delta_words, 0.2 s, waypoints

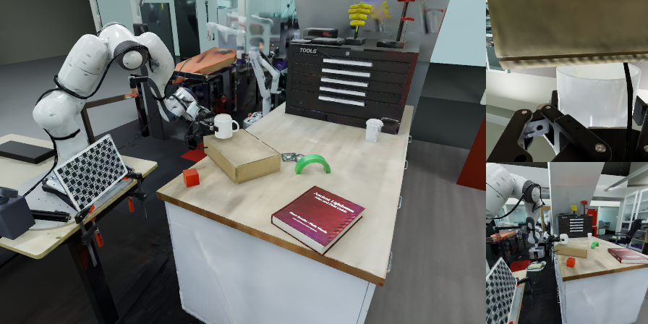R -83 494 1199, 65 1 -76, 76 1 65, 79. Camera 642, 0 49 87, 100 1 0

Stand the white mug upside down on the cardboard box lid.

R right 1 down 22 away 1 tipaway 0 close 41
